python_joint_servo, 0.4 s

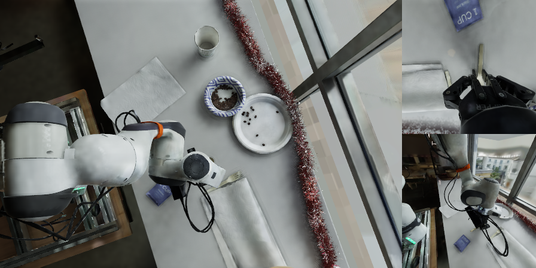R joints -8 13 -10 -147 7 161 -22, 425 -142 17, 1 0 -100, 0 100 0, 25. Camera 439 -155 1255, 3 10 -99, 94 -34 0
arm.servo_j([-0.136, 0.229, -0.169, -2.563, 0.115, 2.804, -0.388])
arm.gripper.move(0.025)

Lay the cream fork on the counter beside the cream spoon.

arm.servo_j([-0.133, 0.165, -0.198, -2.529, 0.073, 2.699, -0.405])
